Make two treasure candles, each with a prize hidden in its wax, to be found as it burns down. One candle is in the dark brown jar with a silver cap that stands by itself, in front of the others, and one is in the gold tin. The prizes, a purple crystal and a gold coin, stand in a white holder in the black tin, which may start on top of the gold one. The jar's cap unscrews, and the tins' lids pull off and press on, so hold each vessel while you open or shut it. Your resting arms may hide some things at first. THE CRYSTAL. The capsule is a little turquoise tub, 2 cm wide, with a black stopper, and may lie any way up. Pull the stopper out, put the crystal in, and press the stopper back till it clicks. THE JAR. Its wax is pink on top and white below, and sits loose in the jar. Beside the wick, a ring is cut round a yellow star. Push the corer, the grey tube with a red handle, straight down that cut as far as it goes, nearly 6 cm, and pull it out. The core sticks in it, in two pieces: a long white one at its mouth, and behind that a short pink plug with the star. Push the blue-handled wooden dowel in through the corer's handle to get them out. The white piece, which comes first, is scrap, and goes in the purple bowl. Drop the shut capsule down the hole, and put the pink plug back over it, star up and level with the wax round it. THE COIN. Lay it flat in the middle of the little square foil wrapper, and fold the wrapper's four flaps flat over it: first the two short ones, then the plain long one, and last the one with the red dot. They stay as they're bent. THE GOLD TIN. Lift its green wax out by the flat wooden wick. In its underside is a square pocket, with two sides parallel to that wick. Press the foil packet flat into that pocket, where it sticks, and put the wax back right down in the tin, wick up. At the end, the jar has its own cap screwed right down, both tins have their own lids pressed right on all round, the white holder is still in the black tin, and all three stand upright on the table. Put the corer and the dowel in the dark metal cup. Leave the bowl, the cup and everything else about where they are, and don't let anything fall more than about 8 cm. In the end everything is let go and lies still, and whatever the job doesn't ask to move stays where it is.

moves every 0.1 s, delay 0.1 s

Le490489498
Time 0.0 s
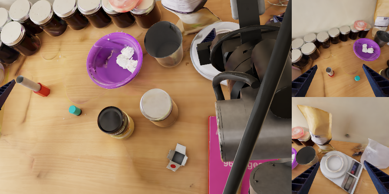C567 R511626321494559581600499508104e512621216 L379624309531556577593499464103e347599194

Le481477497
Le478472498
L500502499e479472500
L500502499e481471501
L500502499e482470503
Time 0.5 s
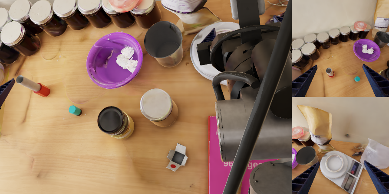C567 R511626321494559581600499508104e512621216 L379623309530555578593499464103e338587194

L500502498e480465505
L502501498e479461507
L503501499e479458511
L504501498e482461511
L505501498
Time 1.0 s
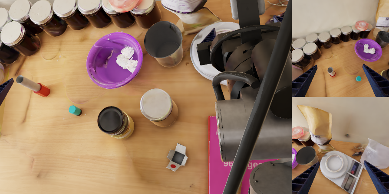C567 R511626321494559581600499508104e512621216 L378623309529556578594500465103e332576196

L505501499
L504499500
L502500499
hold
hold
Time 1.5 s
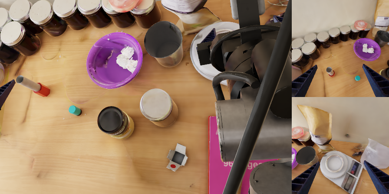C567 R511626321494559581600499508104e512621216 L379624309530556577593500464103e329571198

hold
hold
hold
hold
hold
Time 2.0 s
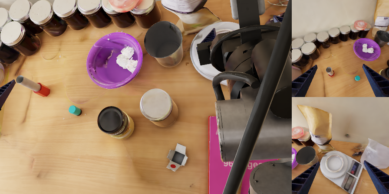C567 R511626321494559581600499508104e512621216 L379624309530556577593500464103e329570198

L509505496502504497500
L518510492505508494500
L527521486506513491478
L536528481507518490478
L535531479506519493489
L534529481505519495500
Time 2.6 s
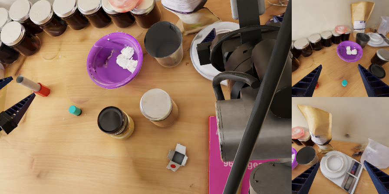C567 R511626321494559581600499508104e512621216 L394631302556540572581493441082e327566204

L533526483505520497500
L532525484505520499500
L533525484504522500500
L535525484504523501500
L531523486504521503500
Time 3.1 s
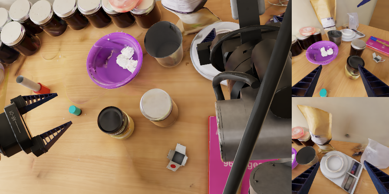C567 R511626321494559581600499508104e512621216 L415645290584532544547497412082e327570226

L530521488502520503500
L521515492501515502500
L514509496501509502500
L506505499500504501500
L502501501
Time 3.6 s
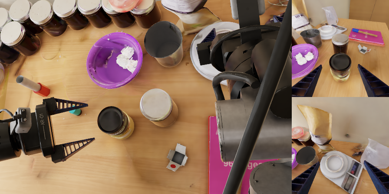C567 R511626321494559581600499508104e512621216 L425652285591534524526500403082e330575238

hold
hold
hold
L504507502
L507513502
L510519504
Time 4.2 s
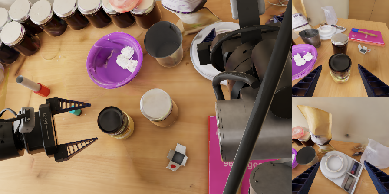C567 R511626321494559581600499508104e512621216 L426655286591533524526499403082e332578239

L513523506
L514524506
L514524506
L509516505
L504508503
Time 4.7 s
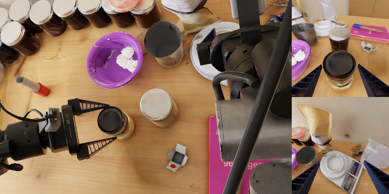C567 R511626321494559581600499508104e512621216 L433665288591533524526499403082e337588241

L500503502501500501460
L500501501501500500460
L500500501500500500460
L500500500500500500460
L500500500500500500460
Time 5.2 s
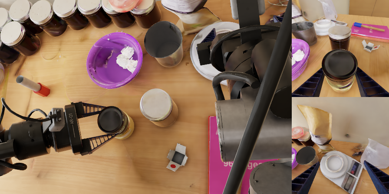C567 R511626321494559581600499508104e512621216 L434666288591534524525500403062e338589242

L499500500500500500460
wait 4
L500494500
L500488500
L504483498500499500490
L506483495500497500490
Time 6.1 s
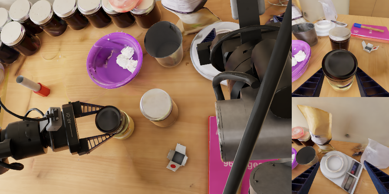C567 R511626321494559581600499508104e512621216 L433663288590535525526500404062e337588238

L517487478500495499490
L526491463500493499490
L531507455499491498490
L530523458500490498490
L519534472499491499490
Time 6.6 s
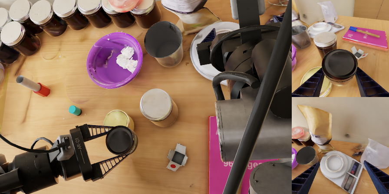C567 R511626321494559581600499508104e512621216 L445665270587534537539502408062e338595222

L507537488499492499490
L501527497500495500490
L500517499
L500509502
L501507501
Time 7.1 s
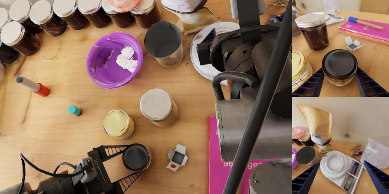C567 R511626321494559581600499508104e512621216 L446677267584534543546500411062e347605210

L502503500
hold
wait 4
R499500500e500500500
R495500501500500502500e500500501
R490500501499500504500e501500503
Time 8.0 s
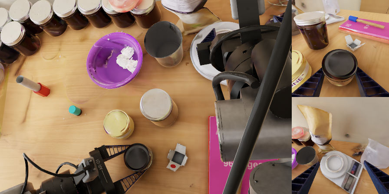C567 R510626321494559581600500508104e512621216 L446678267584533543545500411062e348606210

R484500502499500506500e501499504
R479500503499499507500e501499505
R475500502498499508500e502499507
R472500502497500510500e502499508
R468501501496499511500e502498509
